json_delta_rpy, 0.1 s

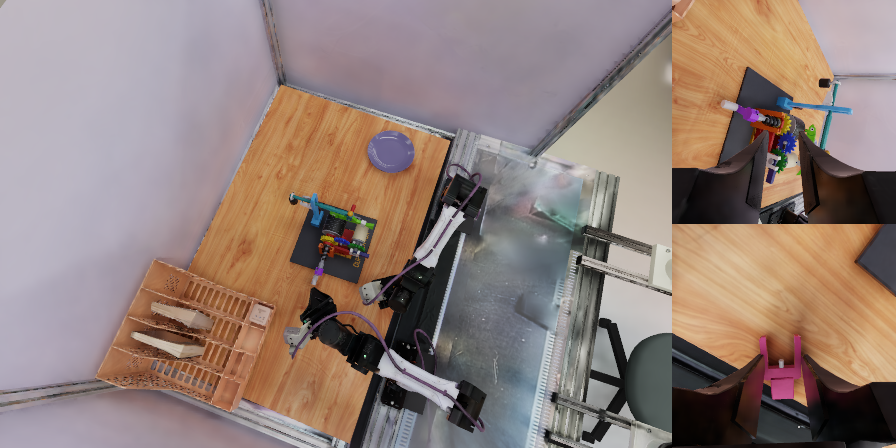R 113 81 17, 38 27 -89, 58 -81 1, 39. L 322 192 222, 82 -34 -46, 26 -50 82, 27. Camera 214 303 1349, 10 -28 -95, -94 -34 0

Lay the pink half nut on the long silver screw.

{"right": {"position": {"x": 0.6, "y": -1.7, "z": 2.1}, "rotation": {"roll": 0.0, "pitch": 0.0, "yaw": -0.4}, "grip": 0.00}, "left": {"grip": 0.31}}
